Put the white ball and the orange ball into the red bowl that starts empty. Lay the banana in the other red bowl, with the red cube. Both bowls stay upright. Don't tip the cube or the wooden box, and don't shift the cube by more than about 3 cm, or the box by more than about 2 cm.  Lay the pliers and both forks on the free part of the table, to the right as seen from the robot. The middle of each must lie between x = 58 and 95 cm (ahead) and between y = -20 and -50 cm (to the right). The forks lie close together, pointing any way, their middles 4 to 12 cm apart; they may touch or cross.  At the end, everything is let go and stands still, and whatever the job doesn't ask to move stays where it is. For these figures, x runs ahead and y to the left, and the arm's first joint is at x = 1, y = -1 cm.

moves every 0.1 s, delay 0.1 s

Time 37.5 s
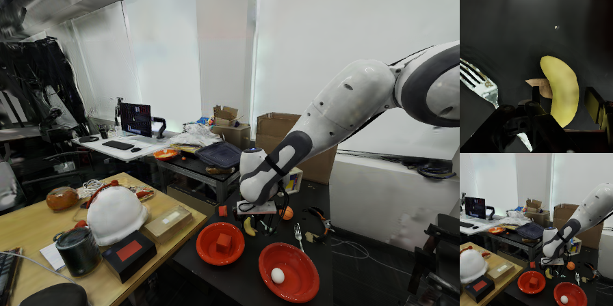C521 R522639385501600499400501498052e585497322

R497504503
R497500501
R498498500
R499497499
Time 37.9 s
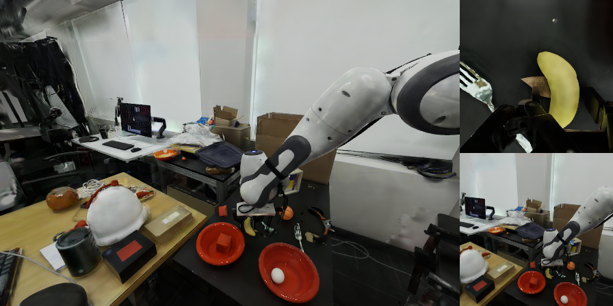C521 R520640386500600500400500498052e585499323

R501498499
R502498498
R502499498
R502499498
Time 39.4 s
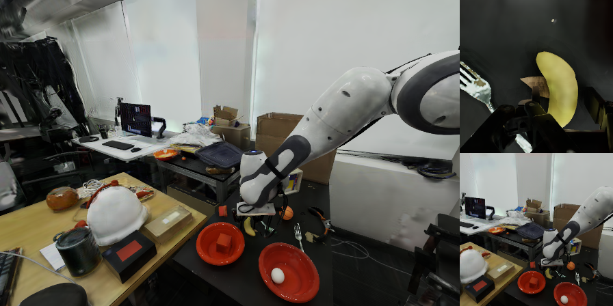C521 R521640386500600500400500497052e585499323

R500498500500500500460
R500499500500500500460
R500499500500500500461
R500500500500500500470
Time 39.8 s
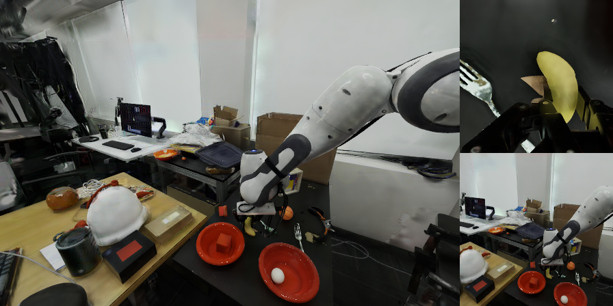C521 R521640386500600499400500497028e585498323

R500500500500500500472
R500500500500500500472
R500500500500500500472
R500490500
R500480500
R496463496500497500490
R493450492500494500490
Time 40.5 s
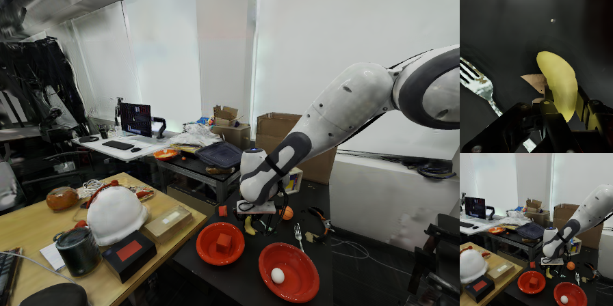C521 R520636386499600500400499497028e585495322

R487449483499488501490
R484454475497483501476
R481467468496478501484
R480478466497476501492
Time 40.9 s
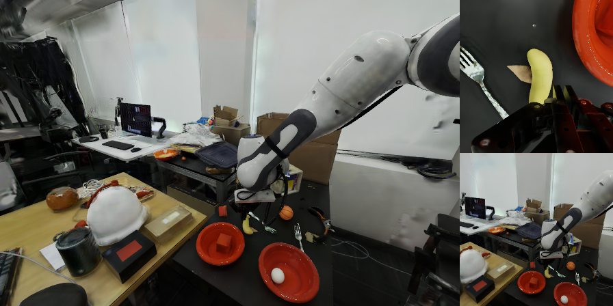C521 R513622380495600498402495483002e586486321

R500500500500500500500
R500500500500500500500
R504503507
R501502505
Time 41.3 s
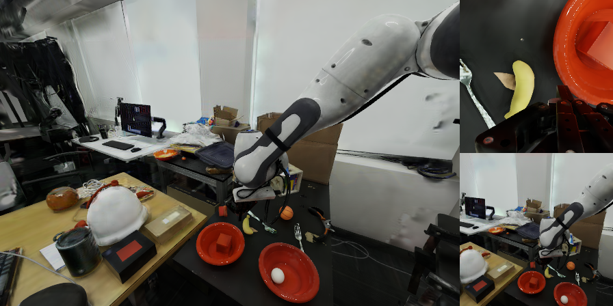C521 R511620377495600496403494477000e586482320

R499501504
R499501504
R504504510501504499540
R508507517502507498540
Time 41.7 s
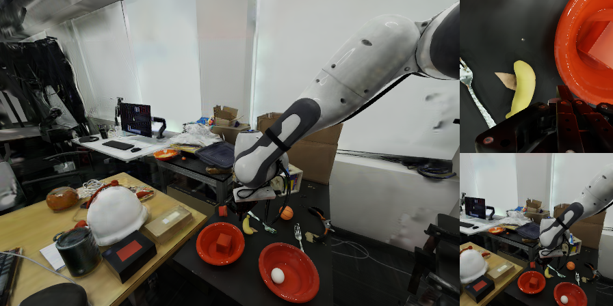C521 R511620377495600496403494477003e586482320

R514514524502513496540
R518521529503518495539
R517531527503518495529
R511537524503515496520
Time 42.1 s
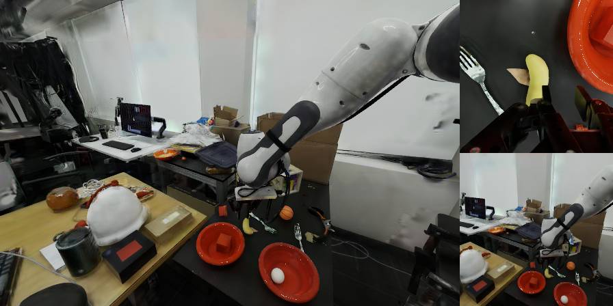C521 R517623382498600498401497489042e586484321

R503532518502510497510
R498532514502507498500
R494529512502505499500
R494527511501504500500
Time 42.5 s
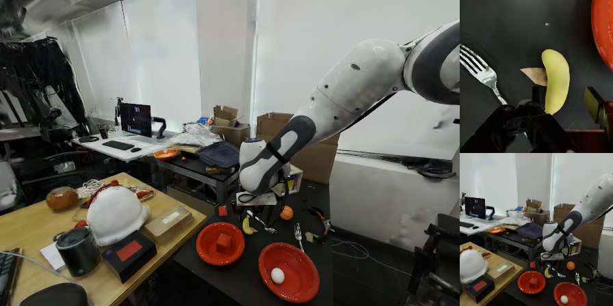C521 R520631385500600499400500495052e585490322

R494523510501503500500
R494521509
R494518509
R494517509
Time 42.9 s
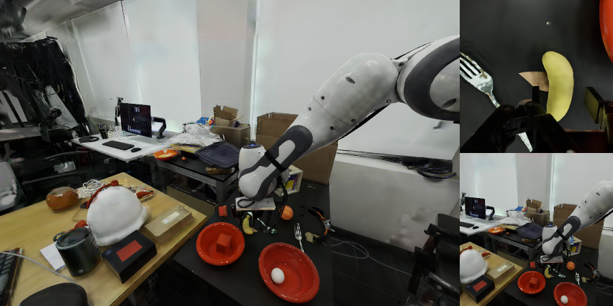C521 R519635385500600499400500495052e585495322

R494516509
R496515507
R498515506
R498514505
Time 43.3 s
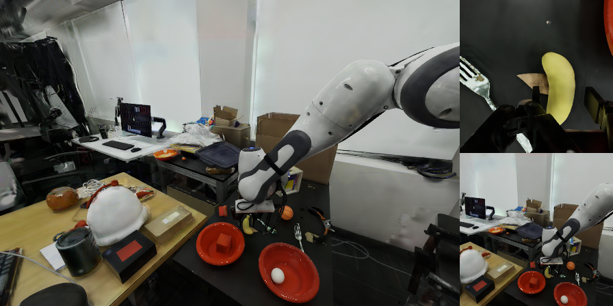C521 R520638385501600499400501495052e585497322

R497511506
R496509507501503501500
R495508508501503501500
R495507508501503501500
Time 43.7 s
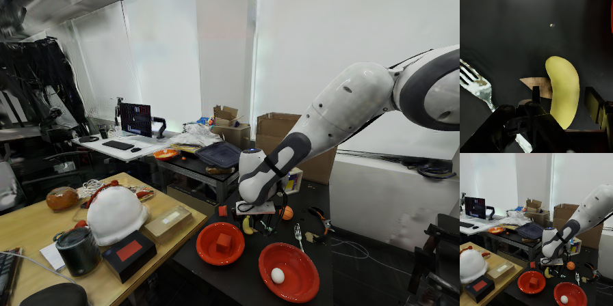C521 R520638385501600499400501495052e585498322

R495508508501503501500
R495507507
R496506505
R497503503
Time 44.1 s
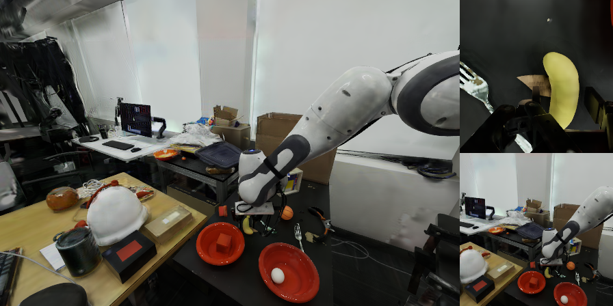C521 R519640386500600500400500498052e585500323

R498500501
hold
R500497499
R502498499
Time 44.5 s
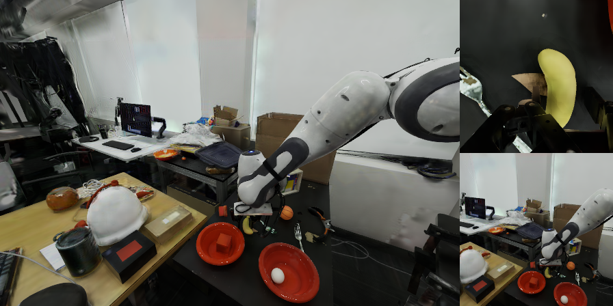C521 R518641387499600500400499498052e585502323

R502498498
R503499498
R503499498
R503499498
R503499498
R502498498
R502498499
R502498499
R501498499
R501498499
R501498499
R501498499
R501498499
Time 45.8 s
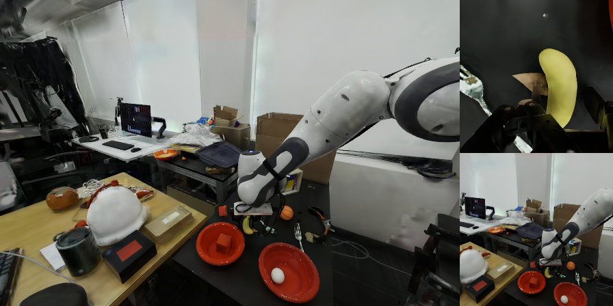C521 R519641387500600500400500498052e585501323

hold
R500499499500499500460
R500500499501499500460
R499500499501499500460
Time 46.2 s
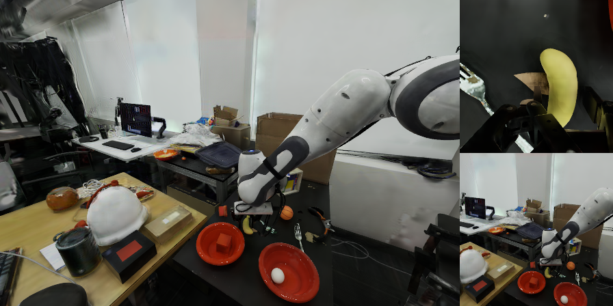C521 R519640387500600500400500498038e585501323

R499501499501499500462
R499501500501499500471
R500501501501499500474
R500501502501500500474
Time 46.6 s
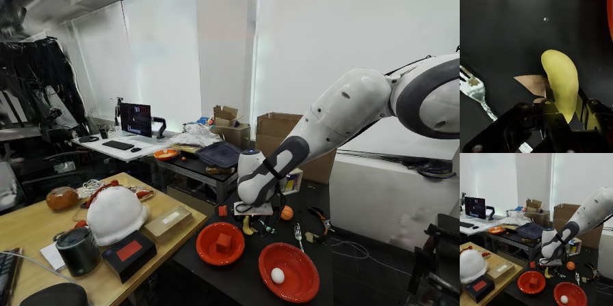C521 R519640386501600500400501498026e585500323

R500501502501500500474
R500501502
R499501502
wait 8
R500491501
R500481501
R498466497499497501490
R496452492497494501490
R493450484494487503490
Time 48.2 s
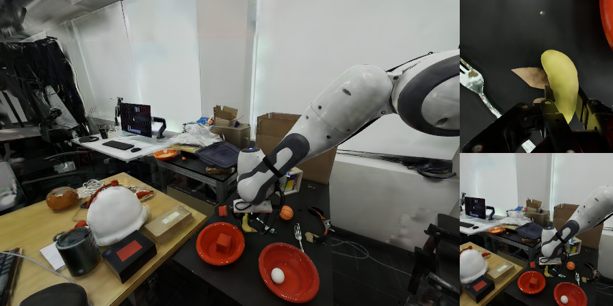C521 R517635388499600502400499497026e585497322

R491453476491481503490
R490464470489477504490
R490472468488475505490
R490480470488474506490
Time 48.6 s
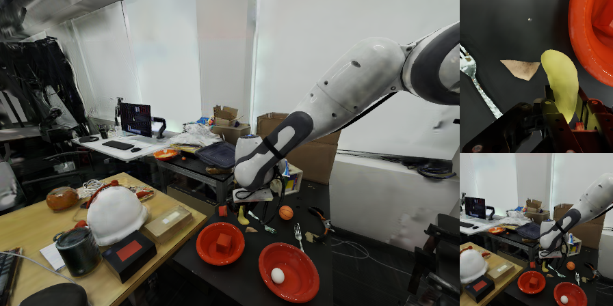C521 R511624382494600496403494478026e586489323

R489484471488474506490
R488487472489474507490
R486488473489474508490
R484488475490474509490
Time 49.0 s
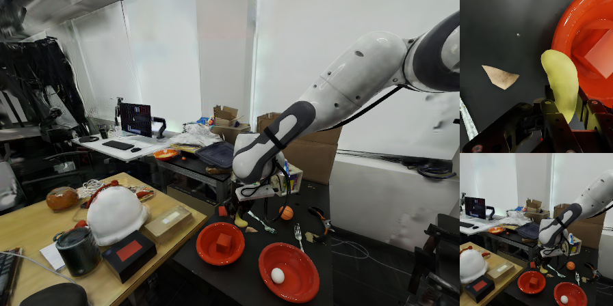C521 R507622374490599486412485455026e589487326

R483488477490474510490
R481489478491475511490
R480491479491475511490
R478494479492475512490
